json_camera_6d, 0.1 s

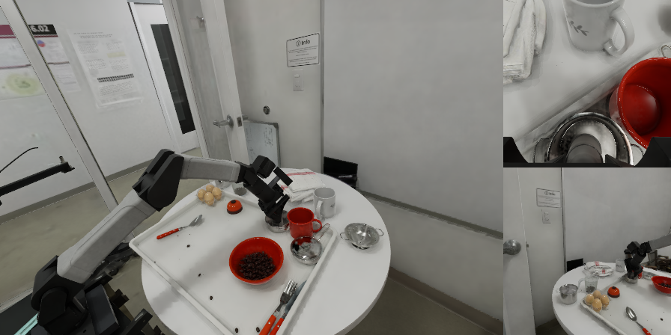R 89 185 801, 66 58 47, 29 38 -88, 45. Camera 575, -15 -89 -44
{"arm": {"position": [0.089, 0.185, 0.801], "rotation": [0.690, -0.719, -0.080, 0.294, 0.381, -0.877], "gripper": 0.045}}

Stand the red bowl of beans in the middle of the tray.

{"arm": {"position": [0.079, 0.123, 0.777], "rotation": [0.637, -0.765, -0.096, 0.325, 0.379, -0.867], "gripper": 0.045}}
